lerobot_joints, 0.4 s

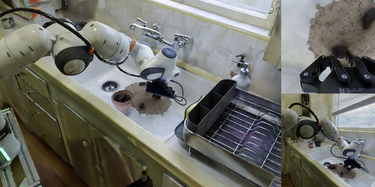R joints -17 63 17 -72 5 137 -56, 754 -6 38, 9 31 -95, -69 70 17, 28. Camera 91 -843 918, 43 64 -63, 83 -56 0
{"j1.pos": -17.4, "j2.pos": 62.8, "j3.pos": 17.4, "j4.pos": -72.2, "j5.pos": 5.3, "j6.pos": 137.1, "j7.pos": -56.5, "grip.pos": 34}

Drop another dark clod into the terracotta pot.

{"j1.pos": -18.0, "j2.pos": 60.5, "j3.pos": 17.5, "j4.pos": -74.3, "j5.pos": 5.4, "j6.pos": 137.0, "j7.pos": -56.2, "grip.pos": 0}
